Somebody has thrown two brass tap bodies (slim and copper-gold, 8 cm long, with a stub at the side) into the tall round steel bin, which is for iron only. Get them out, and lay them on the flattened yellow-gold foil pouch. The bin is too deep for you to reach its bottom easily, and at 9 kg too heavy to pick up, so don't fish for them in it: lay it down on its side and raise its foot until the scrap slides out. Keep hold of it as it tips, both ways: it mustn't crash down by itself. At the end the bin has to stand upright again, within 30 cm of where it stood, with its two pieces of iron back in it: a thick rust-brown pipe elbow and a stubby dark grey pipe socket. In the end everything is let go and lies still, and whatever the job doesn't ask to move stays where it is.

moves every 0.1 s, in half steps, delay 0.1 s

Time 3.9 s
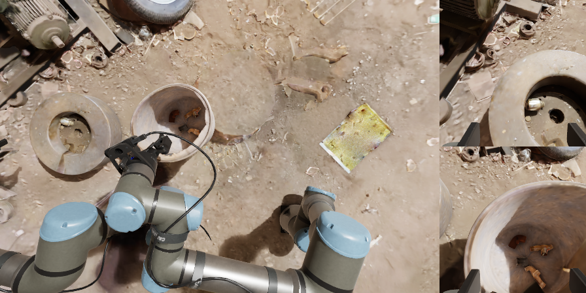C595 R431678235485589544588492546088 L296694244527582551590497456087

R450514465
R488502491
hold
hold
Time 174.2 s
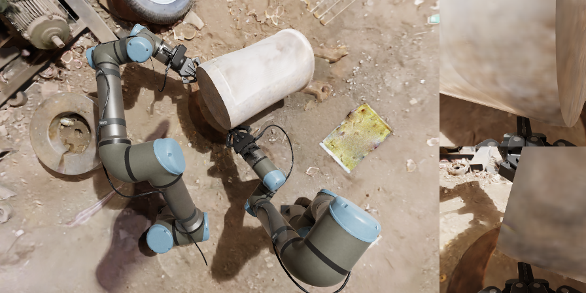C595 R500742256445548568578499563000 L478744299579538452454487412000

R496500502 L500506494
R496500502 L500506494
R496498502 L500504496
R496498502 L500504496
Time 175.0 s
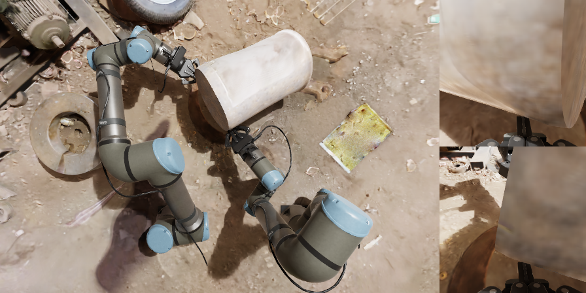C595 R499744255445548568577499563000 L477747299579538452454487412000

R496498502 L500504496
R496498502 L500506496
R496498502 L500506496
R496500502 L500506494
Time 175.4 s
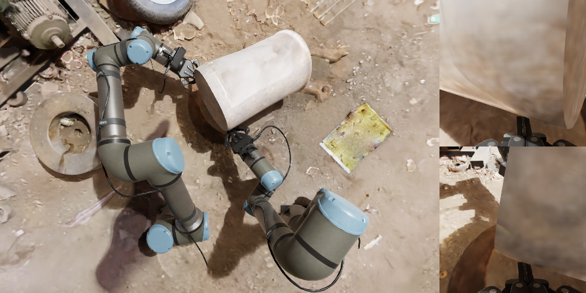C595 R499745255445548568578499563000 L477748299579538452454487412000

R496500502 L500506494
R496500502 L500506494
R496498502 L500504496
R496498502 L500506496
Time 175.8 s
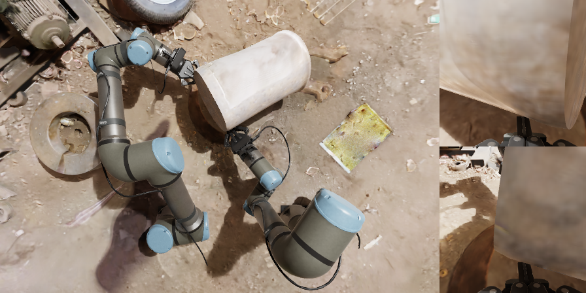C595 R498747255445548568578499563000 L476749298579538453454487412000

R496500502 L500506496
R496500502 L500506496
R496500502 L500506496
R496498502 L500506496
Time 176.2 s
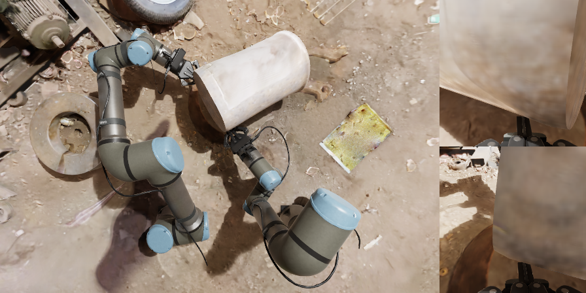C595 R498748254445548568578499563000 L476750298579538452453487412000

R496498502 L500506496
R496500502 L498508496
R494500502 L500508496
R494500502 L500508496
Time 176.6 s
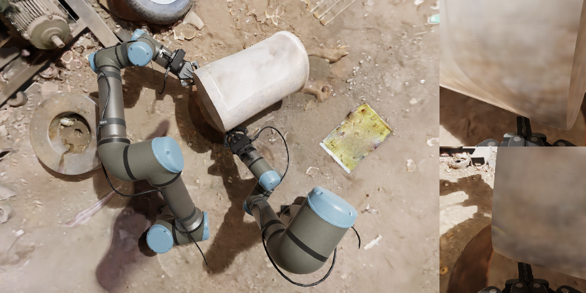C595 R498749254445548568578499563000 L476751298579538452453487412000

R496498504 L500506496
R496498504 L500506496
R496498502 L500506496
R496498502 L500506496
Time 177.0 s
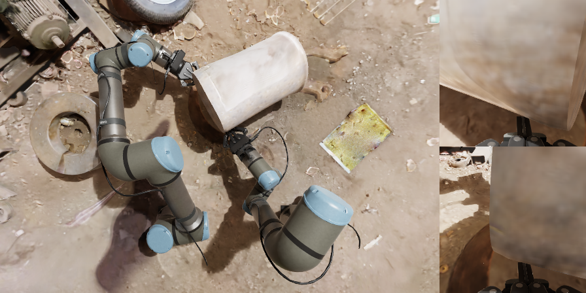C595 R497750254445548568577499563000 L475753298579538452454487412000

R496498502 L500506494
R496496504 L500504496
R496496504 L500504496
R496496504 L500502496
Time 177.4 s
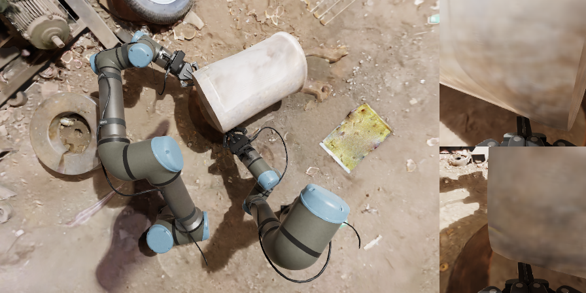C595 R497752254445548568577499563000 L475754297579538452454487412000

R496496504 L500504496
R496496502 L500504496
R496496504 L500504496
R496496502 L500504494
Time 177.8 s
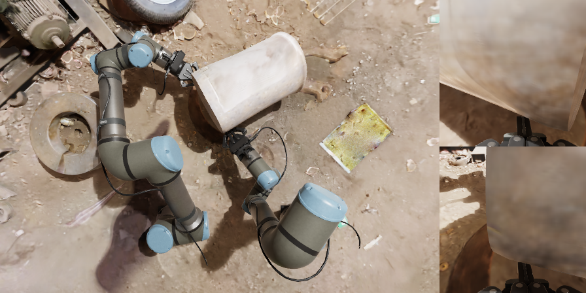C595 R496752254445548568578499563000 L475754297579538452454487412000

R496496502 L500504494
R496496502 L500504494
R496494504 L500502496
R496496504 L500504496
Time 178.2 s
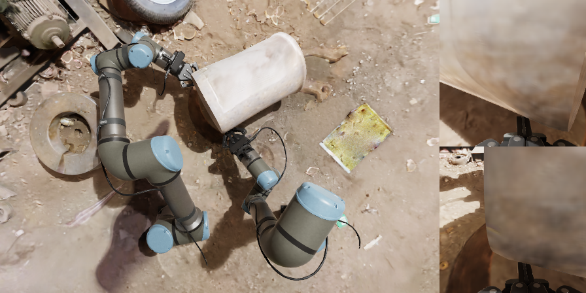C595 R496753254445548568578499563000 L475755297579538453454487412000

R496496504 L500504496
R496496504 L500504496
R496494504 L500502496
R498492504 L502500496
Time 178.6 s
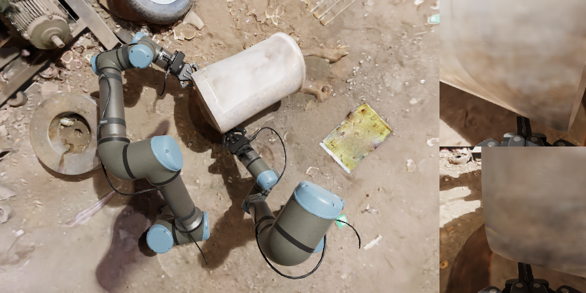C595 R496754254445548568577499563000 L474756297579538453454487412000

R498492504 L502500496
R498492504 L502500496
R498492504 L502500496
R498492504 L502500496
R498492504 L502500496
R498490504 L502500496
R498490504 L502500496
R498490504 L502500496
R498492504 L502500496
R498492504 L502500496
R498490504 L502500496
R498492504 L502500496
R496494502 L502502494
R496496502 L500504494
R496496502 L500504494
R496496502 L500504496
R496500502 L500506494
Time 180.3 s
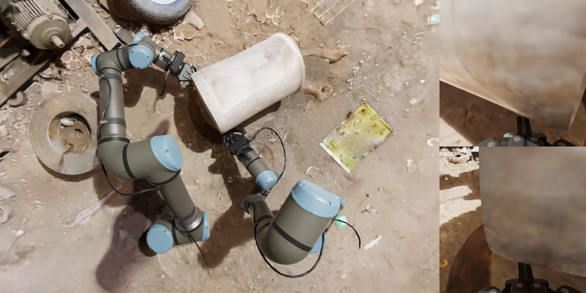C595 R496755253445548568578499563000 L474757297579538453454487412000

R496500502 L500508494
R496500502 L500508496
R494500504 L500506496
R494500504 L500508496
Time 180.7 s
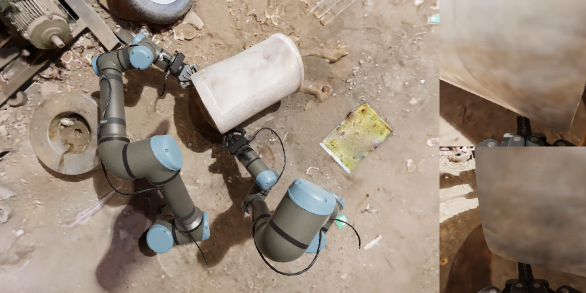C595 R496756253445548568578499563000 L474758297579538452454487412000

R496500504 L500506496
R496498502 L500508494
R496500502 L500508494
R496500502 L500508494
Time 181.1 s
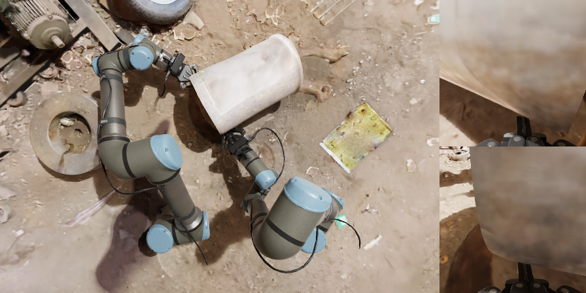C595 R495758253445548568578499563000 L473760297579538453454487412000

R496500502 L500506494
R496500502 L500506496
R494500504 L500506496
R494500504 L500508496
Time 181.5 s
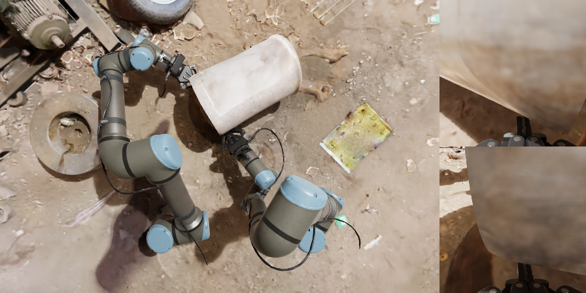C595 R495760253445548568578499563000 L473761296579538452454487412000

R496498504 L500508496
R496498502 L500508494
R496500502 L500508494
R496500502 L500506494
